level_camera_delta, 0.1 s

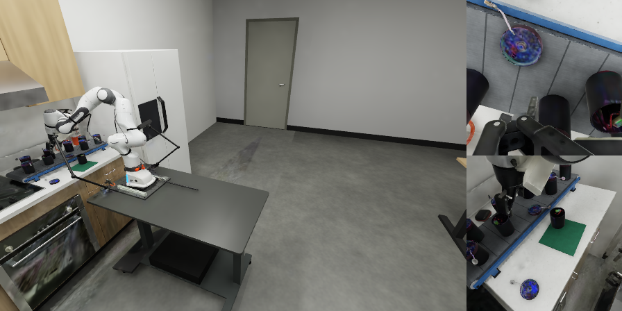R -1388 747 1578, -30 95 12, -9 10 -99, 83. Camera 1081, 0 45 89, 100 0 0

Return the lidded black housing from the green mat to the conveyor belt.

R522524554490482472501
